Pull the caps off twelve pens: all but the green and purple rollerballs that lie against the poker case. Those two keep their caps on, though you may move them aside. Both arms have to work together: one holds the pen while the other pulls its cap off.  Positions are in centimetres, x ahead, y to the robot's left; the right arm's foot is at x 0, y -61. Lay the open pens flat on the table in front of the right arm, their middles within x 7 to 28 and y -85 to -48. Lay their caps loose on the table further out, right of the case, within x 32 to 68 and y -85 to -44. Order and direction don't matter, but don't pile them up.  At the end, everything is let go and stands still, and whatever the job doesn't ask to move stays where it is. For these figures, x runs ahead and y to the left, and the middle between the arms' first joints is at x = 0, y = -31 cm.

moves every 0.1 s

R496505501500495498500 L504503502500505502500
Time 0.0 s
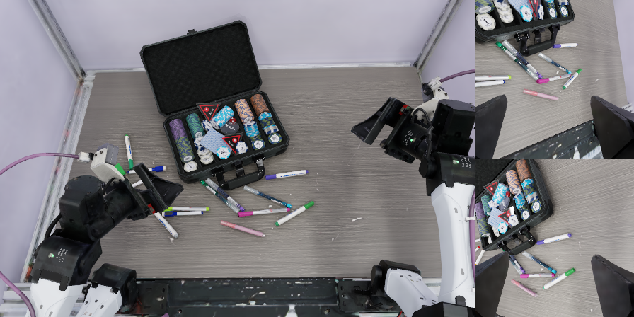C560 R569674366470551580583555496087 L456679337547541578575435489086

R493510502499490496500 L508507504500510504500
R488517503499482494500 L515512507500518506500
R483521503500475492500 L519515510500524508500
R478522502501470491500 L522514512502528509500
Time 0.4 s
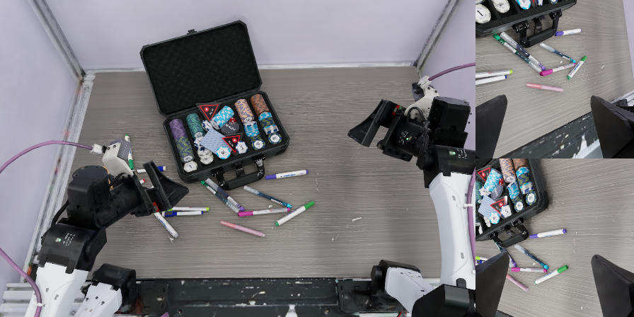C560 R568679368465555576585552501087 L458683338553546571576438484086

R475521501503468491500 L524512511505530508500
R475520500504467491500 L524507510508530507500
R475518500505467491500 L524502510510530506500
R476517501506467491491 L522498510511528505493
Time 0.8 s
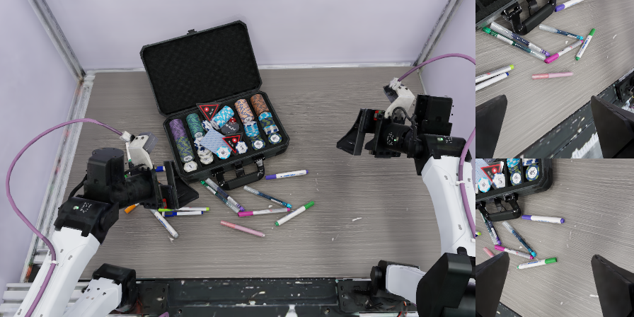C560 R563688369451560564586545524087 L463691341563555555576444468086

R476516502507467492491 L521494510511525504493
R477512503508467492486 L519492509512523503488
R477510504510467493492 L519492508512522502493
R477509504510467493488 L518493508511522502489
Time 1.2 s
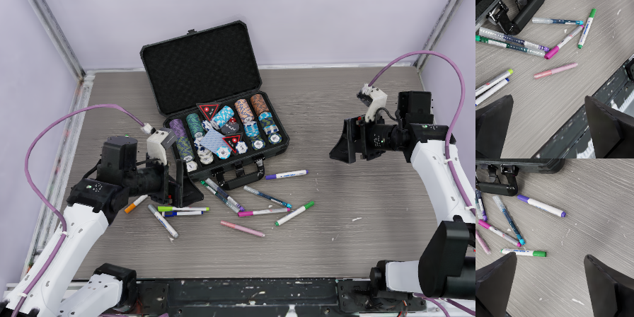C560 R557697370440565547579536550070 L468695343570558541571450451073

R477510503510468494492 L518494509510522501493
R477510503510468495488 L518494509510522501489
R478511503510468496492 L518496508510522501493
R477511503511468496488 L519496506510522501489
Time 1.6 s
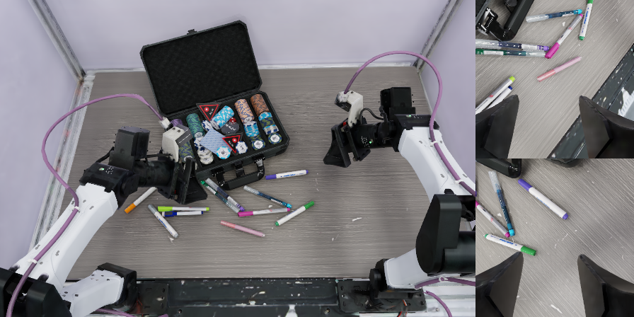C560 R552704371434568533564528571057 L472698346573561530564454438061

R477511503511468497492 L519496506510521501493
R477512502511468497488 L518497506509521501490
R477511503511469498492 L517498506508521501494
R477512503510469499488 L516499505507521501489
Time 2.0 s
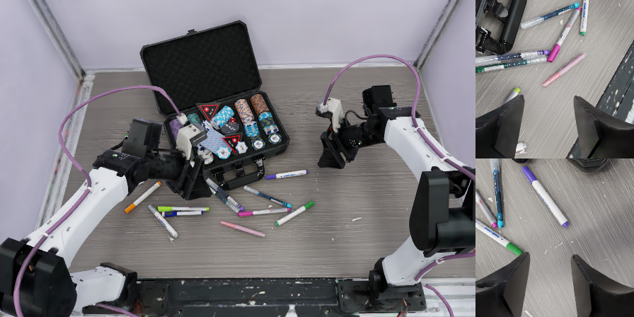C560 R547711372432570519544519588043 L476700349575563521554461426050

R477512502510469500492 L516500503506521501493
R476512502510469500493 L515500500506520500493
R477512501510469501500 L514499499505518500500
R481505499508476502500 L511496497504514499500
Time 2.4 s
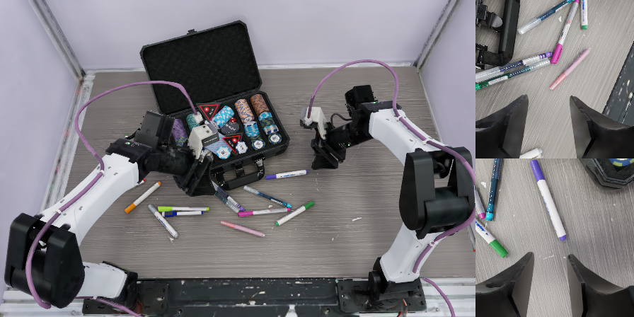C560 R543717373431572508523511597036 L478703350575565514545465418043

R482504499507479503500 L511495497503512498500
R484502499506481503500 L510495497502511498500
R483502500506482504500 L510496498502511498500
R485500499504486504500 L509495497501509497500
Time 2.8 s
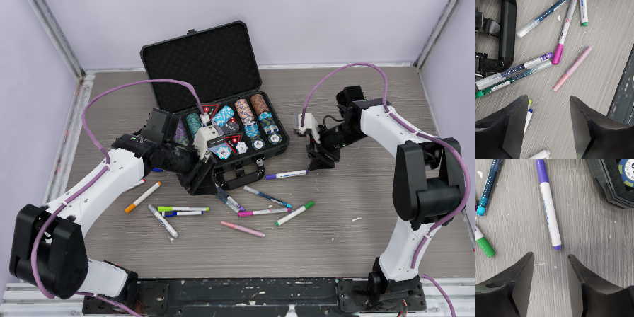C560 R540721374432573500504504600036 L480704351574566509538469413043

R487499497503488504500 L508494496501508497500
R486498497502488504500 L508494496501508497500
R485499498502488504500 L509494497501508497500
R486500497501489504500 L509494497500508497500
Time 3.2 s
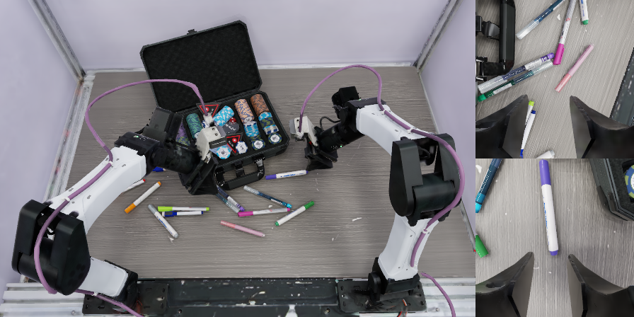C560 R539723375432573496496501600036 L481705351574567508535471411043

R487500496501489504500 L509494496500508497500
R487499497501489504500 L509494496500508497500
R488496498501491504500 L508493496500507497500
R489495497500494504500 L507493495499506497500
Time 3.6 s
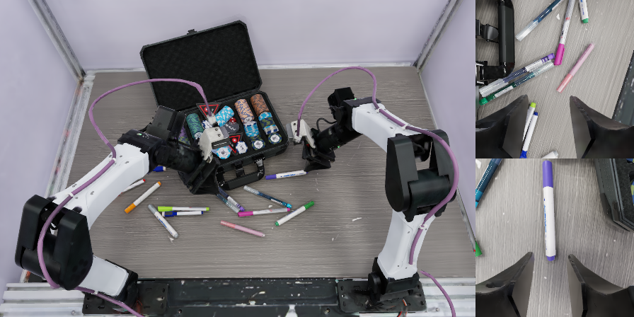C560 R538725375433574493489499599036 L481705352574567506533472410043

R491494495499496504500 L506492495499505496500
R491493495499497504500 L506492495499505496500
R491493496499497504500 L506492495499504496500
R491493495498497504500 L506493496499504497500
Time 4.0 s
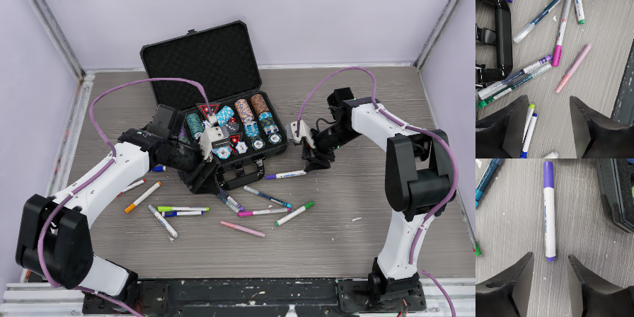C560 R537724375432573492488499599036 L482704351575566504530471409043

R492493496498497504500 L504496497499502498500
R493494497499498503500 L502498498
R496497498
R498501498
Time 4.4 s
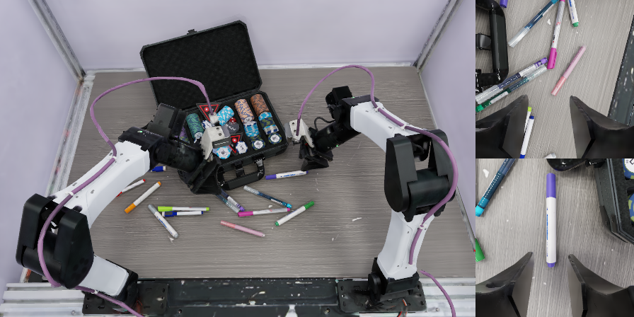C560 R535723374430571491485499599036 L483703351576565502528470409043

hold
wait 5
R501511500
R500519500
R500520500
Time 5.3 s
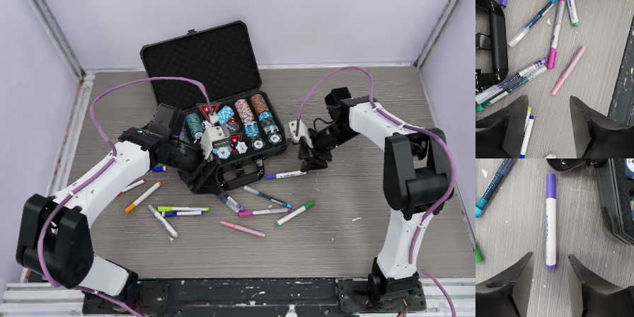C560 R535725374430571490485500599036 L483703351576565502528470409043

R501523500
R500520501
R500519501
R500518500
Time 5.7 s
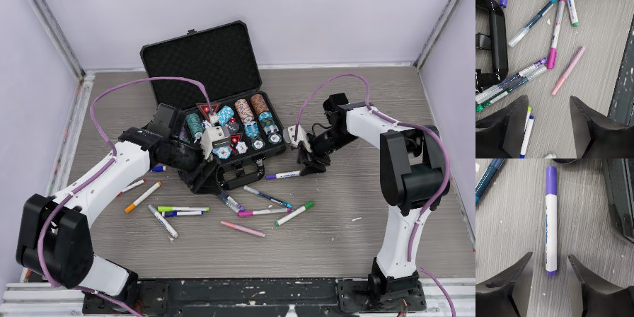C560 R535730374430571489485500599036 L483703351576565502528470409043

R500516500
R501514500
R501512500
R501512499
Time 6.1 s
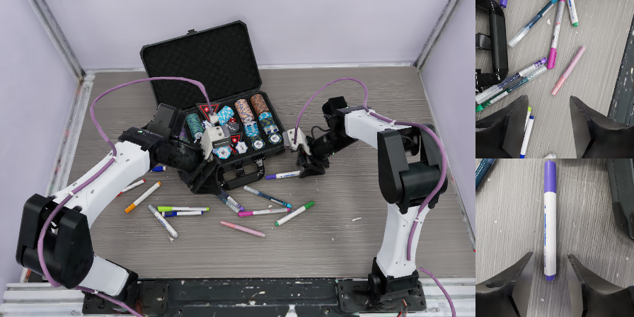C560 R535733374430571490485500599036 L483703351576565502528470409043

R501513499
R501511499
R501509499
R501506499
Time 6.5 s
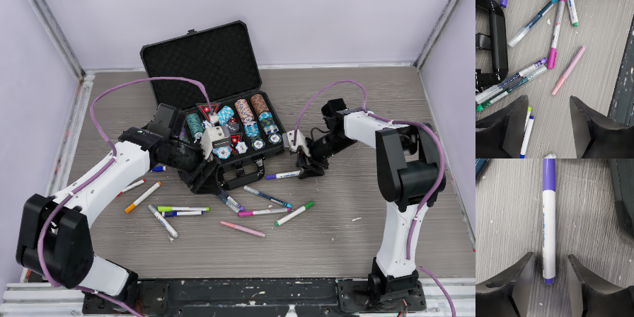C560 R535735375430571490485500599036 L483703351576565502528470409043

R501504498
R501504498
R501504497
R501503498
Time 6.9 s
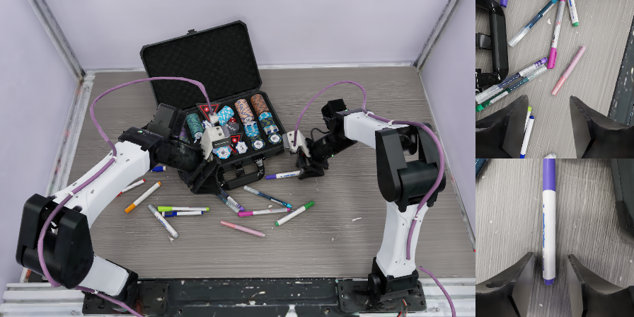C560 R535735375430571490485499599035 L483703351576565502528470409043

R501503498
R502503499
R502503499
R503503499
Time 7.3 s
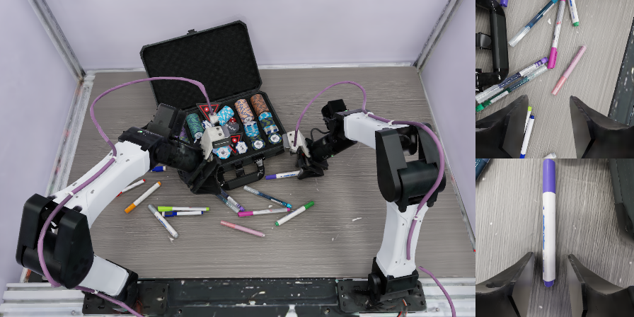C560 R534735375429570490485499599035 L483703351576565502528470409043

R503503499
R503503499
R503503499
R503503499499501498464
R503503499499501498464
R503503500500501498478
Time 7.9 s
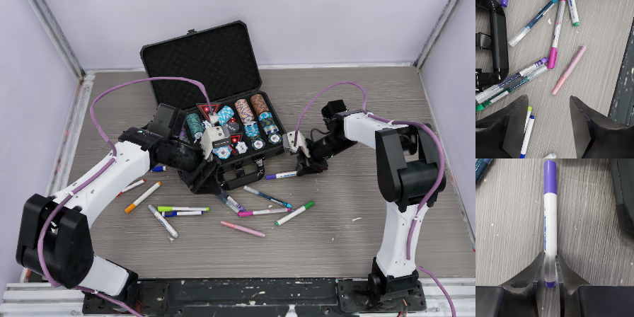C560 R534735374429570490485499599012 L483703351576565502528470409043

R503503500500501498489
R503503500500501498489
R503503500500501498489
R512494501
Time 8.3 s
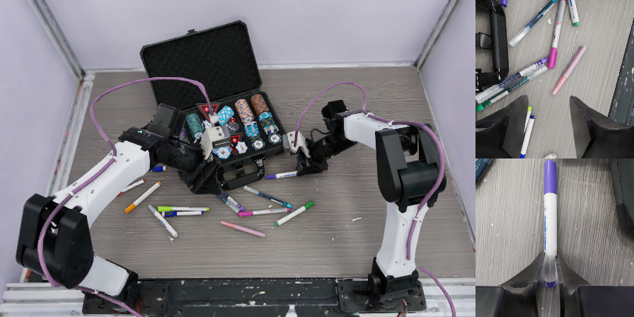C560 R534735374429570490485499599012 L483703351576565502528470409043

R521485502
R519471500
R513456500502501498490
R504442501505501499490
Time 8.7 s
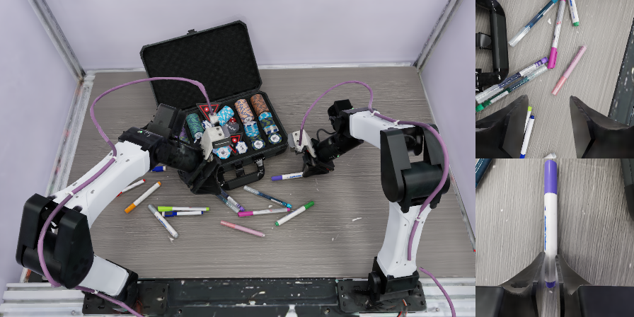C560 R539733373431571489487503599012 L483703351576565502528470409043

R488441496512501501490
R475449488517503503490
R469463480516504503490
R466475479517506504490 L502502500501503500504
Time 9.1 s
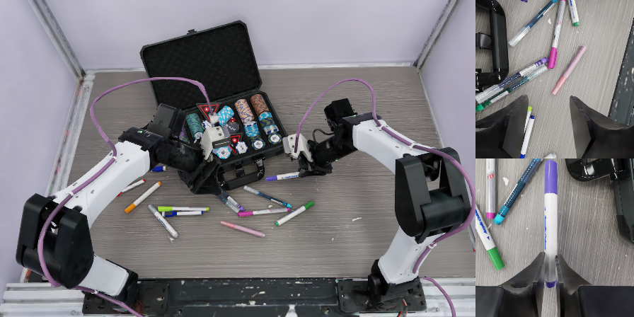C560 R533722365431572497486490598012 L483703351576565502528470409043

R465479489520508504490 L504504501501505501500
R466481493521509505490 L505505502502507501500
R463478495523509505490 L508509504503511502505
R462476498524510506490 L511509506505514503505
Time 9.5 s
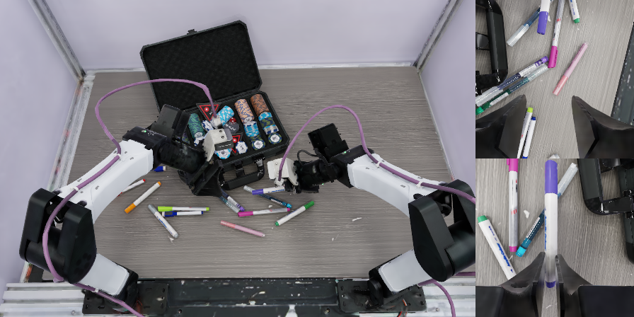C560 R524721356431572507487478597012 L483705351575566500526470408047

R466476502522510506490 L511506507505514502500
R469476503520511507490 L512506506506516502500
R471475506520511507490 L512507506506516503500
R479476509516510507490 L515511504506517503500
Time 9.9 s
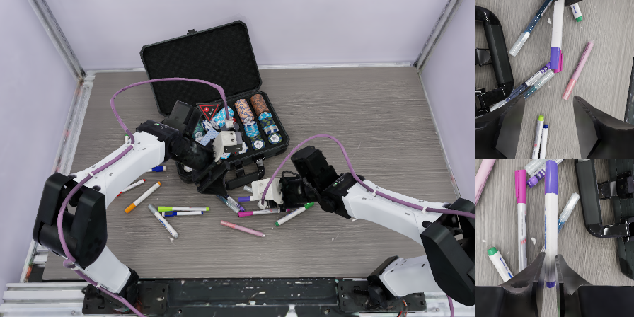C560 R514721349431569522490461592012 L488709353573568492513475404050

R486476514512508507490 L516513502505515502500
R493476519509508507490 L512511501504512502500
R494478517507506506490 L511509501503508501500
R495480514505504506490 L511505503504505500500
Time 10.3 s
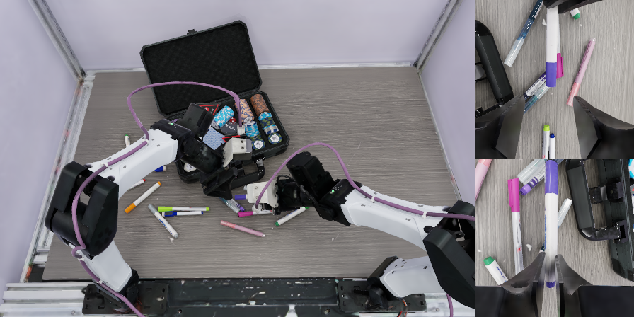C560 R513720350431567528494457590012 L491713352571569486504477403050

R495481513505504506490 L511504503503503500500
R495482511504502505490 L511505504503502499500
R495484509504502504490 L508506503
R496489506502501503490 L508508502
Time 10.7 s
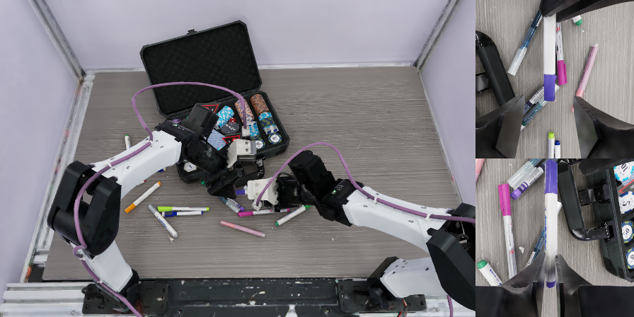C560 R512717351430564531498454589012 L494714353571569488502481402050

R496492505 L507510500
R497494504 L508512498
R498496502 L506511498
L503508498
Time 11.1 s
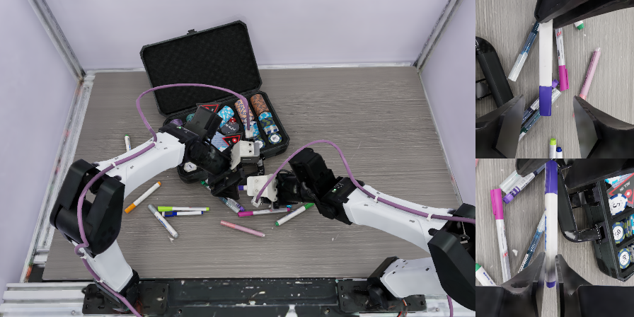C560 R512715353429562533499453588012 L496715353572569488501481402050

L501506499
L501506499
L500506498
L500506498
L500505498
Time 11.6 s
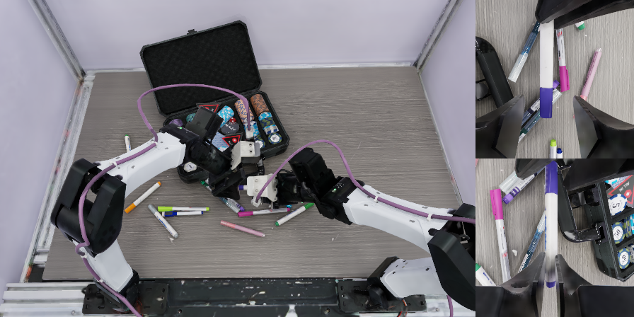C560 R512715353429562533499453588012 L496716353572569488501481402050

L500504498
L500502499
hold
hold
hold
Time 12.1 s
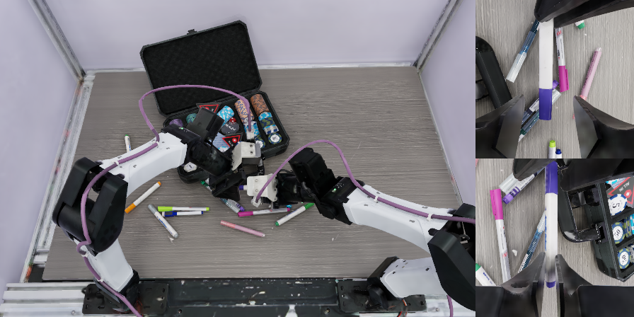C560 R512715353429562533499453588012 L496717353571569487501480402050

L499500500500500500488
L497500501500501500488
L496500502500501500477
L495500502500501500485
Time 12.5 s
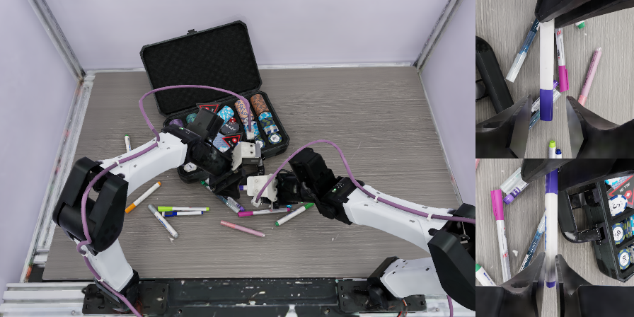C560 R511715353429562533499453588012 L496717353571569487502479402030

L497499501500501500466
L497498501500501500475
L497498502500501500485
L497498501500501500490
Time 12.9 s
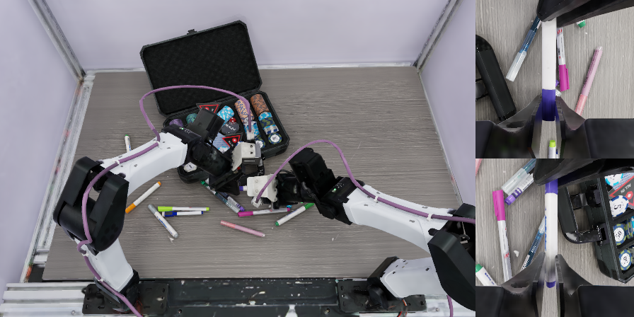C560 R511715352428562532499453588012 L496717353570570487502480402011

L497498501500501500490
L498497501500501500490
R505503501500501497490 L495500501499500501490
R509506502500503496490 L491502501499499503490
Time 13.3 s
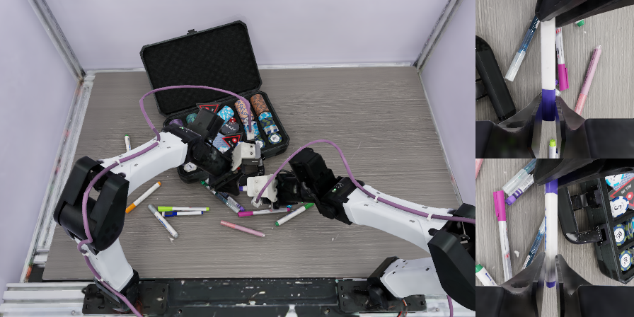C560 R511715352428562532499454589012 L495717353570570486500479402011

R513509503499504494490 L487504501499498504490
R516512503499505493490 L482506501499497506490
R519515502498506492490 L474508501498496508490
R522517502498507490490 L466510500498495509490
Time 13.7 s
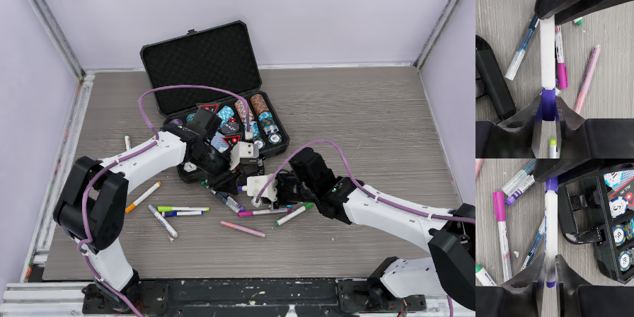C560 R511715352428562532499453589012 L495717353571569485500479402011

R525519502497508489490 L458512499498495511490
R524518502498507490490 L459510497499496509490
R519515501498505492490 L468506494500499507490
R516514500499504493490 L473502493501500505490
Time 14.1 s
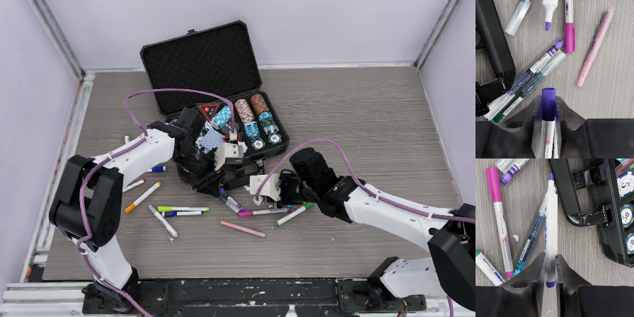C560 R517718353436568535501455589012 L482721353564575485508474404011

R527512498498506494490 L496498502503498502490
R540511497497507496490 L516496509505495501490
R537510496497506496490 L521496509505495500490
R536511492496508498490 L532495517507492499490
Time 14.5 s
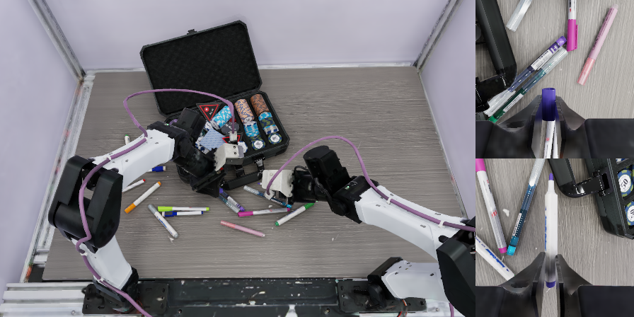C560 R526718356440569541509455589012 L483722353563577487511475404011

R530512488494508499490 L538494524507489498490
R535516486491511500490 L545494530508487497490
R530514488491510500490 L540494528507489497490
R526513487491510502490 L541493529508488497490
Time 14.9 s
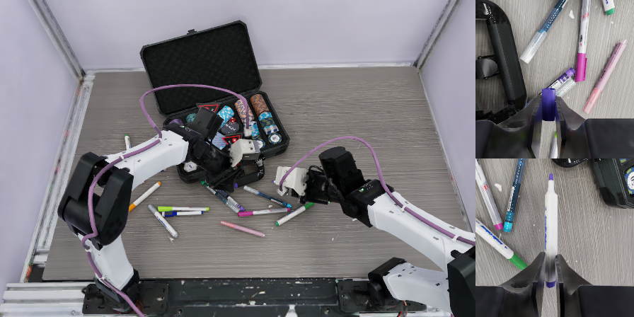C560 R535718355444570545518458589012 L492722358564577494517478404011

R524514485490511502490 L542492531508486497490
R527516484489513503490 L549490533509485497490
R522514486490512503490 L542490528508488496490
R523515486489513503490 L542490529509487496490
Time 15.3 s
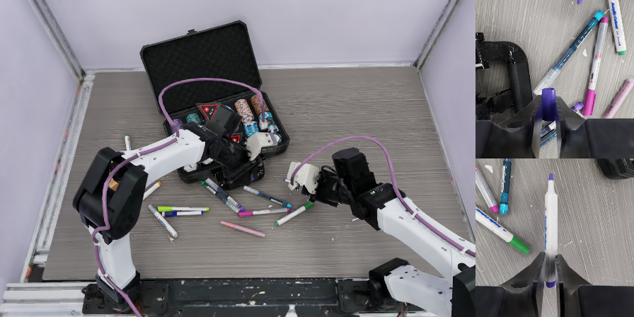C560 R542718354448570548530462588012 L503722363563577502525482405011

R525516485489514504490 L543489531509486496490
R526516484489514505490 L545489532509486496490
R529515484489516506490 L550488532509486496490
R527514484489516506490 L550488530509486496490
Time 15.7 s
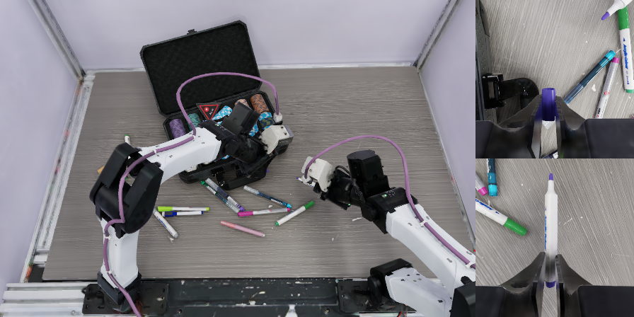C560 R549719353452571552543468584012 L512723368563577510533485407011

R523515484489514506490 L544487529509486495490
R524516484489514506490 L545486529509486495490
R525517483489515507490 L546486530509485495490
R522516483490514507490 L544485529509486495490
